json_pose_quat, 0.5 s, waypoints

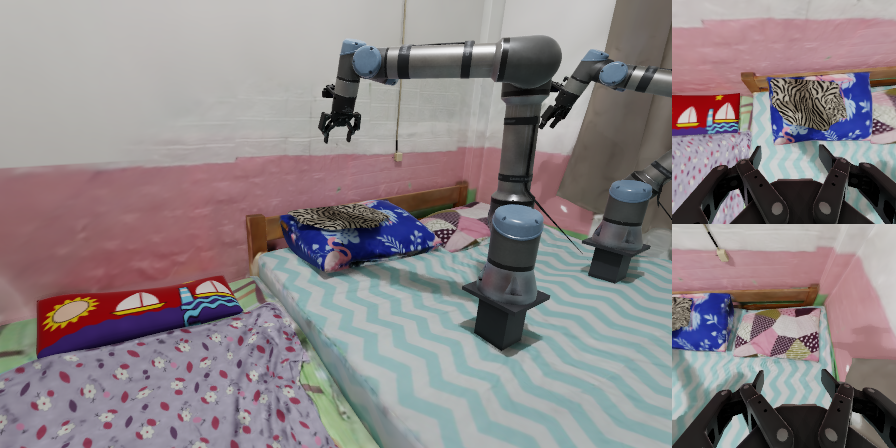R 375 -416 546, 46 -2 -89, -1 -100 1, 87. L 578 546 509, 35 -3 -94, -7 -100 1, 88. Camera -470 1197 612, 81 -50 -31, -53 -85 0
{"right": {"position": [0.375, -0.416, 0.546], "rotation": [0.007, 0.971, -0.005, 0.238], "gripper": 0.087}, "left": {"position": [0.578, 0.546, 0.509], "rotation": [0.009, 0.984, -0.032, 0.177], "gripper": 0.088}}

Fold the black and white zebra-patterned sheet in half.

{"left": {"position": [0.737, 0.604, 0.352], "rotation": [0.010, 0.992, -0.050, 0.119]}}
